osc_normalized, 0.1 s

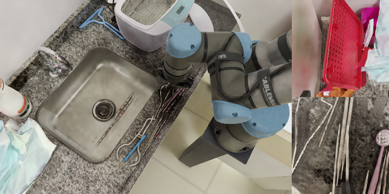R 259 -331 144, 1 -12 -99, -100 -10 0, 2. L 372 364 538, 50 0 -87, 0 -100 0, 88. Camera 157 4 874, 20 -30 -93, -83 -55 0

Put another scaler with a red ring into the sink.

[0.003, -0.010, 0.020, 0.029, 0.001, 0.001, 1.00, 0.000, 0.000, 0.000, 0.000, 0.000, 0.000, -1.00]
